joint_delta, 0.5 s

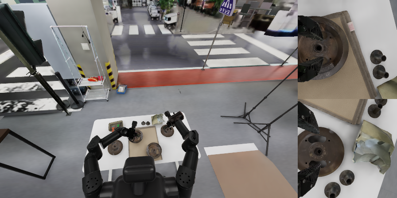R joints -72 -33 66 -55 -49 69 22, 602 -294 81, 24 14 -96, 44 -90 -2, 73. L joints -68 28 -82 -77 112 44 48, 537 68 48, 36 -12 -92, -27 -96 2, 42. Camera -67 -39 1278, 69 -4 -73, -5 -100 0

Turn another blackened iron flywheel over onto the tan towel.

R504497503502505501498499 L503502495501495498506502
